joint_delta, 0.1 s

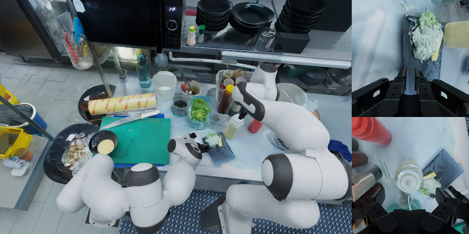R joints -1 -13 2 -134 1 121 65, 468 -343 285, 0 1 -100, -94 34 1, 84. L joints -117 49 53 -125 -143 147 -22, 321 -185 45, 29 -65 -71, 30 -64 71, 12. Camera -157 -13 1165, 53 3 -85, 10 -99 2

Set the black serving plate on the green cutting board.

R500500500500500500500501 L516529488527489503494499
